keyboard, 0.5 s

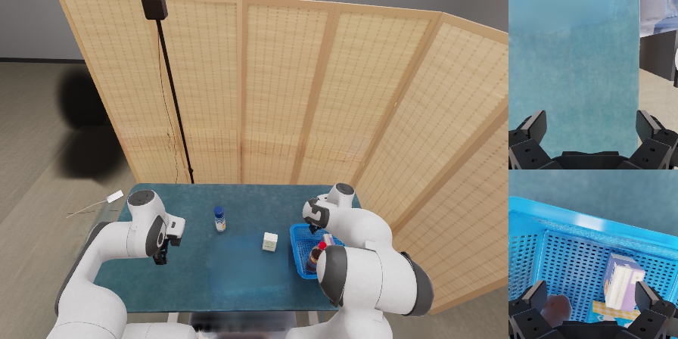R 358 997 565, -2 100 3, 96 1 28, 85. L -293 857 391, 0 100 0, -4 0 -100, 85. Camera 1155, 3 72 69, 100 -3 0

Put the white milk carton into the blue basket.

R> a74 r2 w7 q19 x1
